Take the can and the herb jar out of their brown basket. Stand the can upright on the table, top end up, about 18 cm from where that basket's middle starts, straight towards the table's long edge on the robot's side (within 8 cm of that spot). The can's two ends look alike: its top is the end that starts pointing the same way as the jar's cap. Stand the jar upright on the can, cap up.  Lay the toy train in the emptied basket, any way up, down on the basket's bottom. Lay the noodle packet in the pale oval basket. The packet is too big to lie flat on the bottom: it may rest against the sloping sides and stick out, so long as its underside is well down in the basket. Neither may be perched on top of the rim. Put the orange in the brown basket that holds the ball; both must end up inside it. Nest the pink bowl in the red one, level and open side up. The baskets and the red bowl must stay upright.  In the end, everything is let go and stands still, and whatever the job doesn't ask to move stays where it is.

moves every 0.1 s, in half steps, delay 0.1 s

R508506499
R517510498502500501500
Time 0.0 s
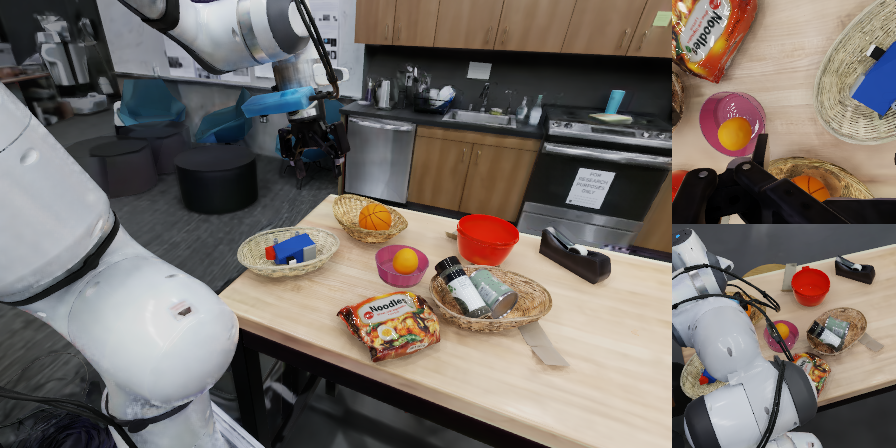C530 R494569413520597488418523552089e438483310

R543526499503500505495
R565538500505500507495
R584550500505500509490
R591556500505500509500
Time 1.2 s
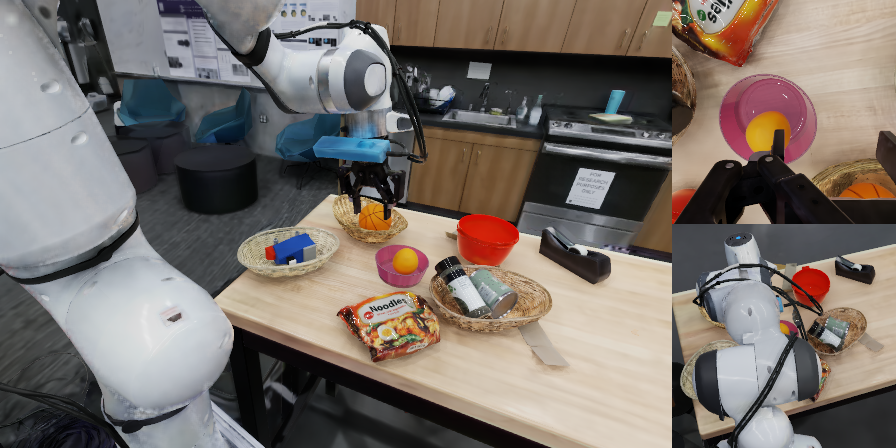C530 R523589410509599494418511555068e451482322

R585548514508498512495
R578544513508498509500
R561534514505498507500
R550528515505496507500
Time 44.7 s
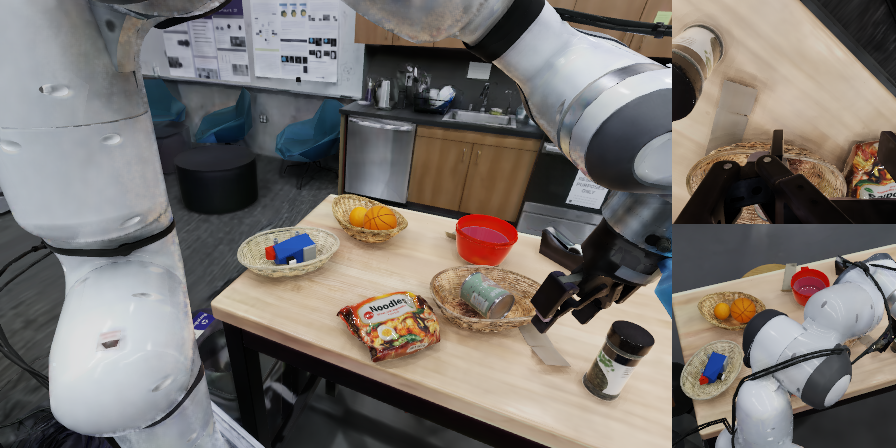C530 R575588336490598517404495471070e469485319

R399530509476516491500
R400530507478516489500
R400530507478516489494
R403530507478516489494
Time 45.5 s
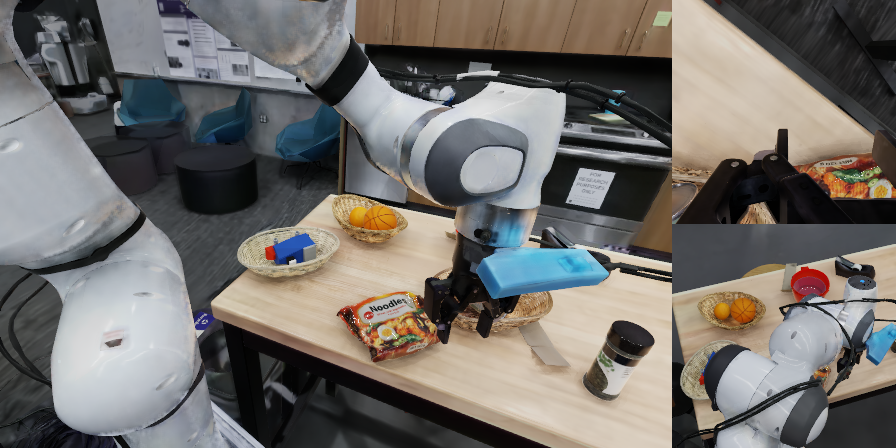C530 R546600340498600491403496478064e446482312

R444520498485516490500
R458518494488516493500
R470518493490516494500
R478518492490516494500
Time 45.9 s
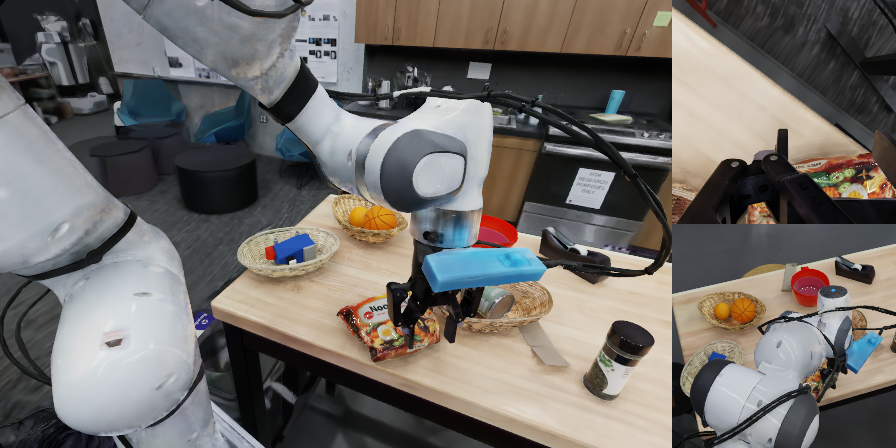C530 R536604341501598482402497480064e440483311

R485516493491514492500
R490512494492514494500
R492508494494514495500
R496508492494514495500
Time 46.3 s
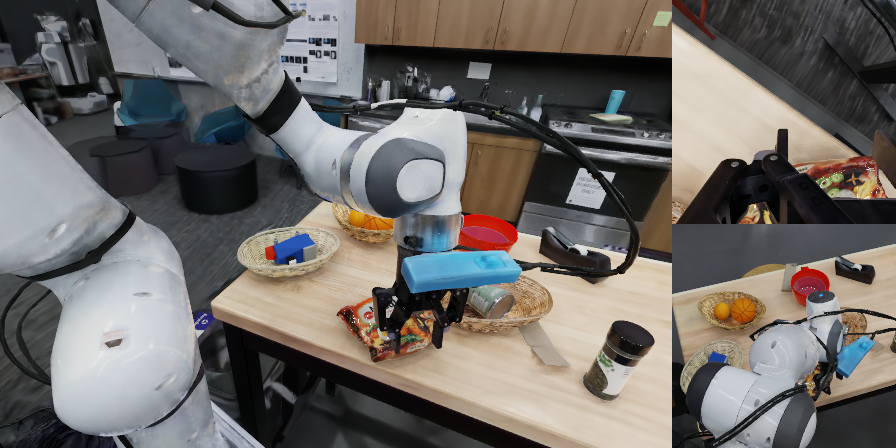C530 R533608341502597478402498482064e439483311

R501510493494512495500
R502512491494512495500
R505508494497512495500
R508506494498512496500
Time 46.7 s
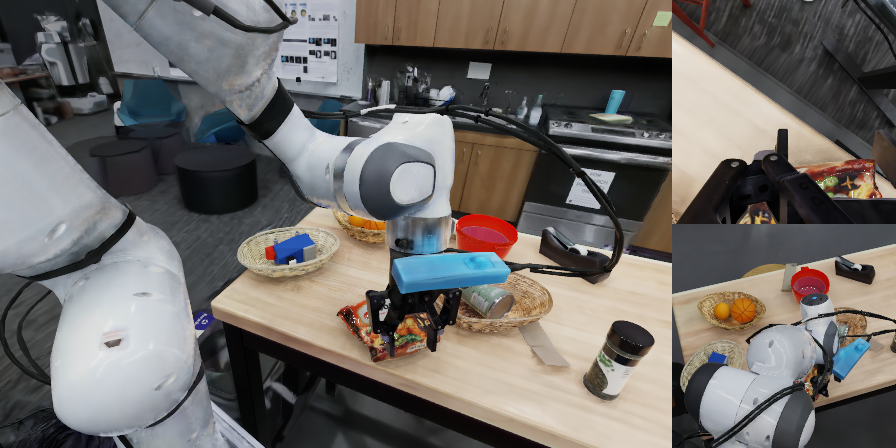C530 R531609341503597475402499482064e438483312

R511502493500512497500
R511500493500512497500
R512500495500512497500
R512500495500512497500
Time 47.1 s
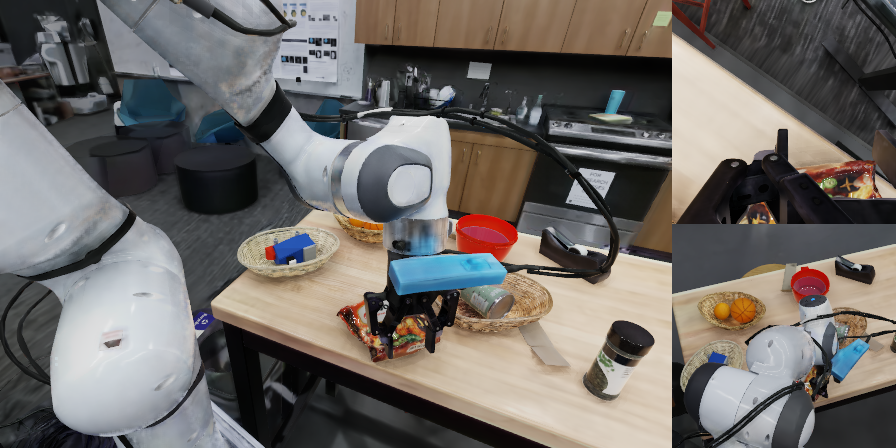C530 R531610341504597474401499483064e438483312

R509500495501510498500
R508500496500506500500
R507500501
R506500502
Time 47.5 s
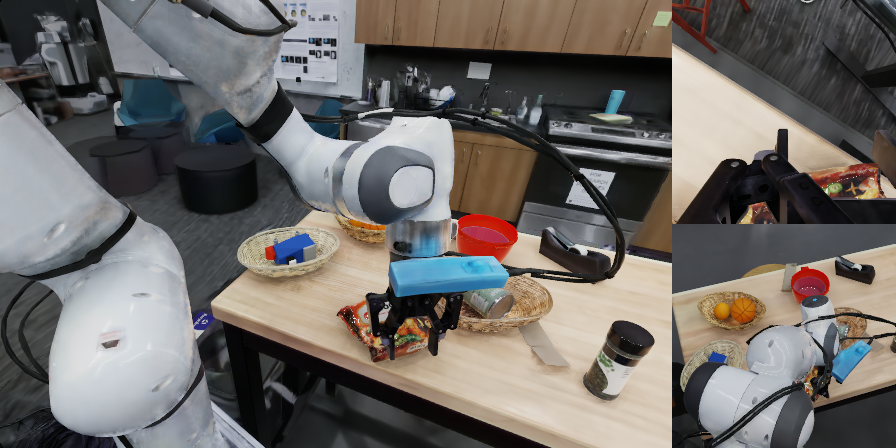C530 R531610340504597474401501487064e438483312

R505500504
R505498504
hold
hold
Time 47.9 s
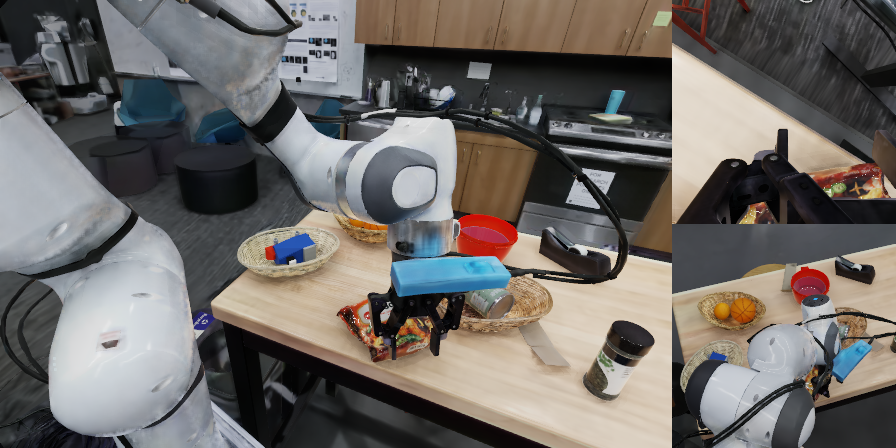C530 R532610340504597474401500487064e439483313

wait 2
R496500499
R496500499
R496500499
R496500499
R496500499
R496500499
R496500499
R496500499
R496500499
R496514499
R497526497
R498554499
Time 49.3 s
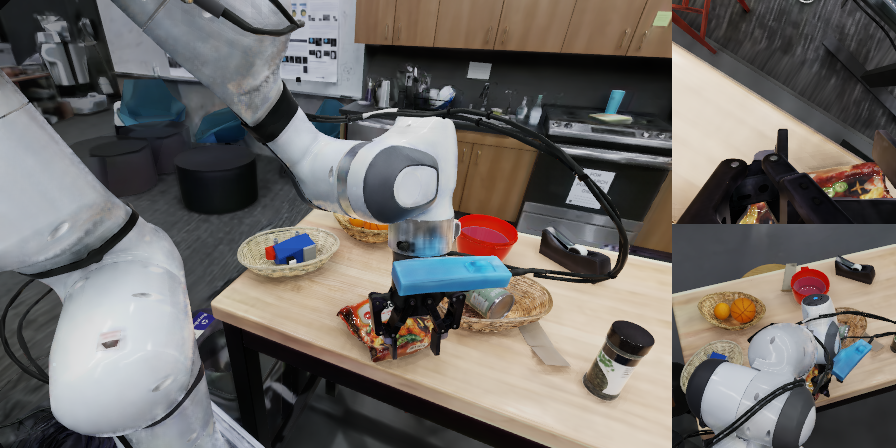C530 R532610340503597474401500487064e440483313

R502580501
R503578515
R503566528
R501542548
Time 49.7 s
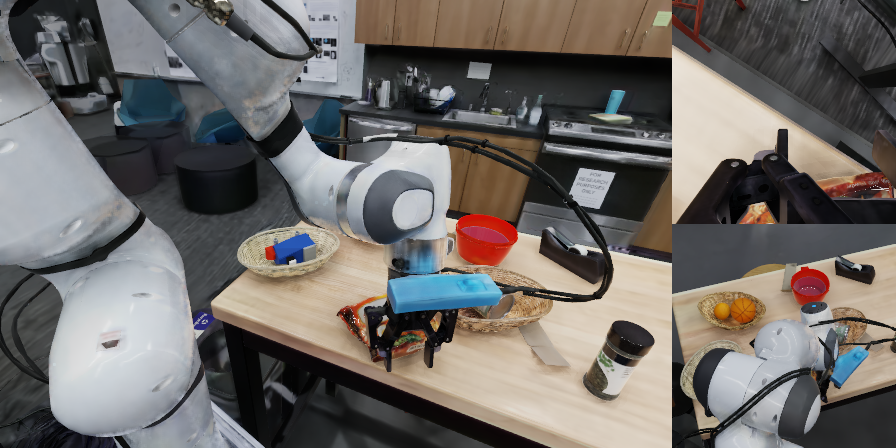C530 R531618340502596474401498487064e446482316

R502522567
R504508579
R504504582
R503504568
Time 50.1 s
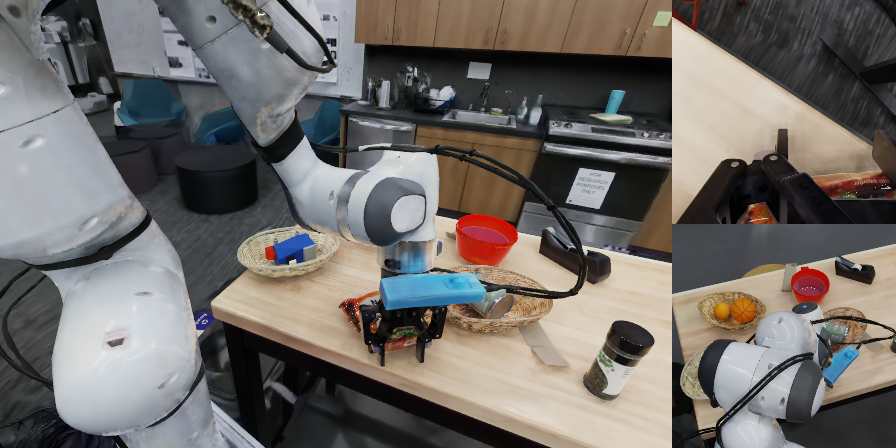C530 R529622348503596473401499486064e450482319

R504504558
R503504549
R502504544
R502504541
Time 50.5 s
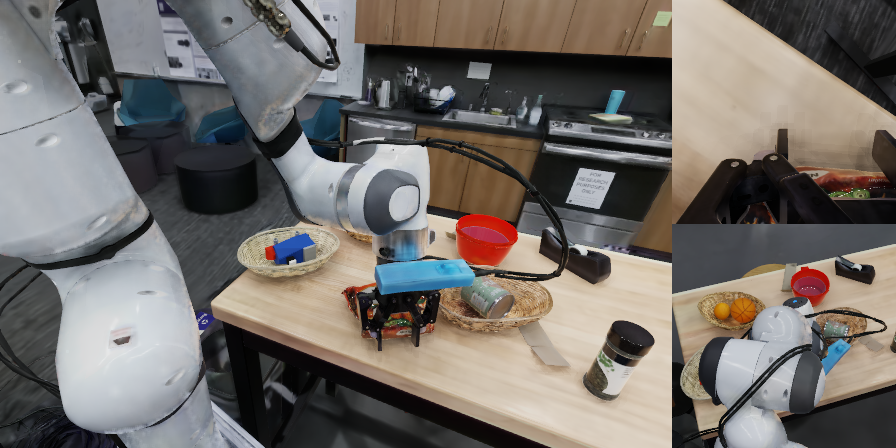C530 R529622355504596474401500485064e452482321

R500502537
R501502530
R500502528
R500502528
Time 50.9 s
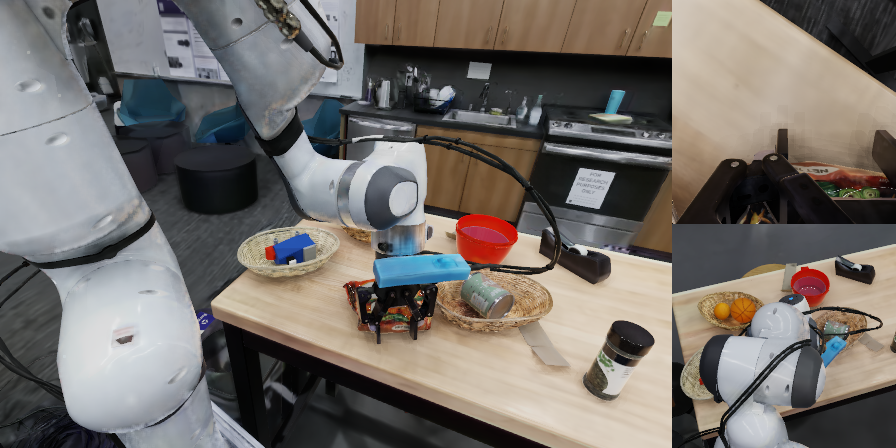C530 R529622359504596474401500485064e454483322

R498502530
R498502527
R499502520
R500502516
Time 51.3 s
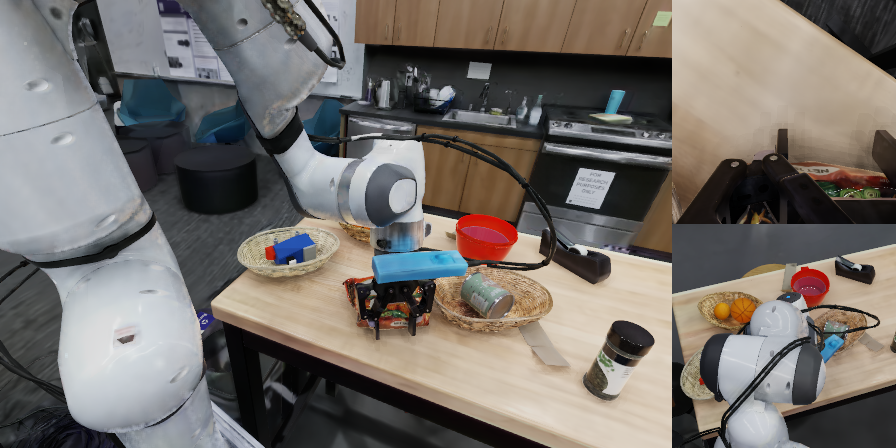C530 R529622361504596474401500485064e454483323

R500502513
R500502513
R500500513
R501500511
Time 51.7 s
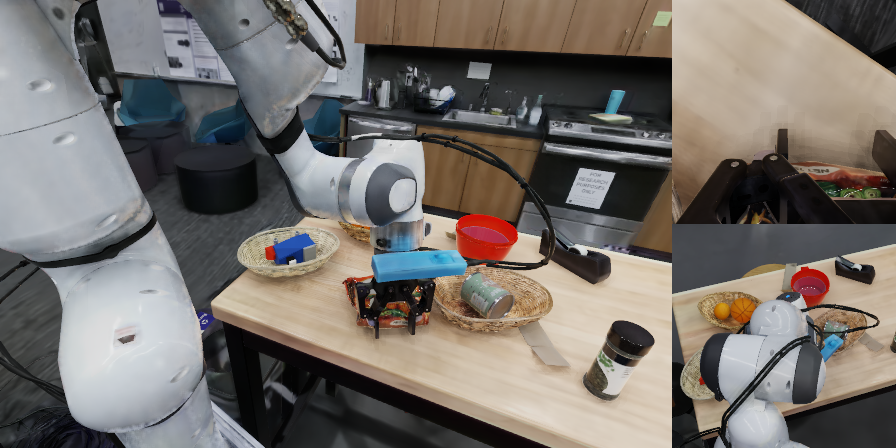C530 R529622362504596474401500486064e455483323

R502502507
hold
hold
hold
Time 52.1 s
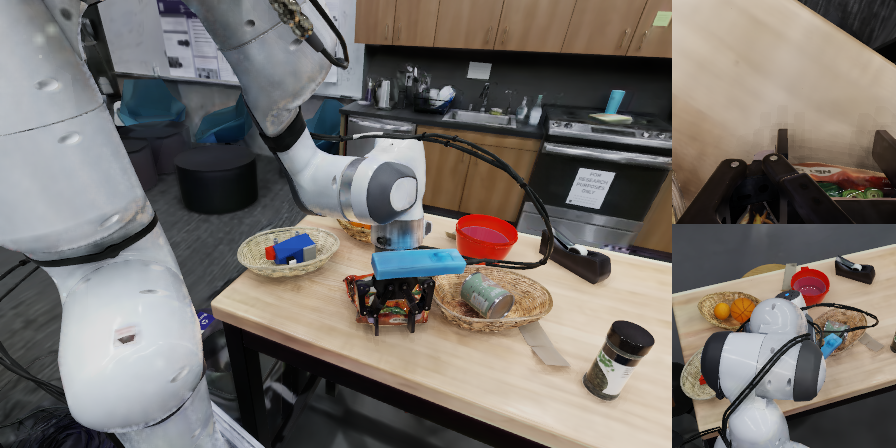C530 R529622363503597474401500487064e456483324

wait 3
R499486494
R501476493
R502442486498498499500
R503410481
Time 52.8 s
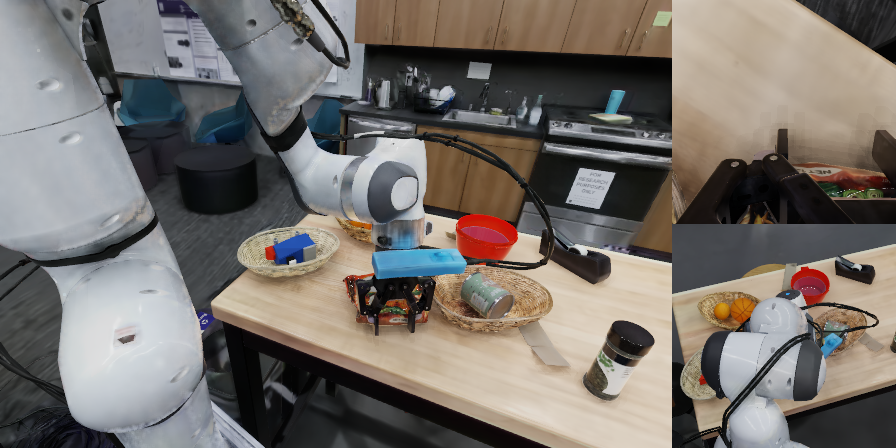C530 R529622363503596474401499488064e455483324

R510380485493490496500
R515362492490484494500
R534374515484478492508
R553392536478472492508
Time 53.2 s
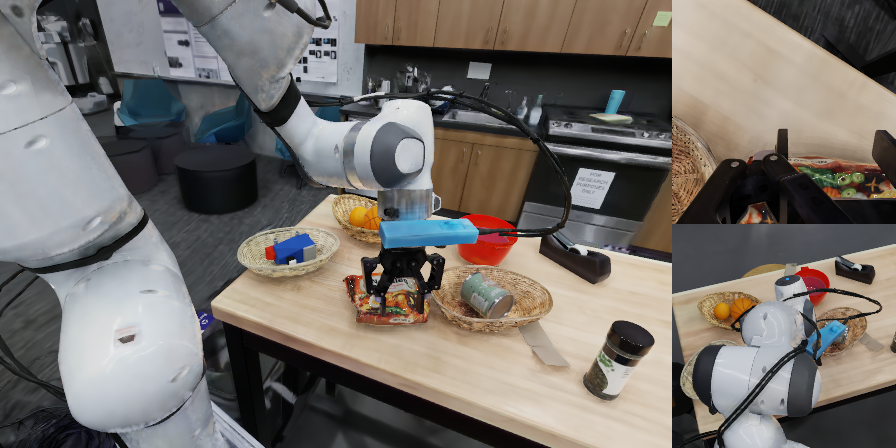C530 R531607362504595470401500487065e449482320

R568430549477472494509
R580460557475474495500
R589484559477476496500
R571500543483482499500
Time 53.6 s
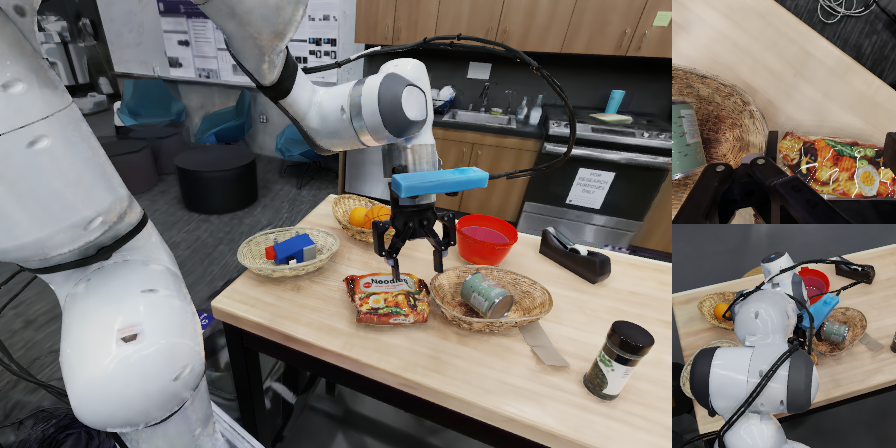C530 R539594369513592462403504476076e449482322

R572506545483484499505
R575504547481484497505
R584498555480482496500
R566498545483486496500
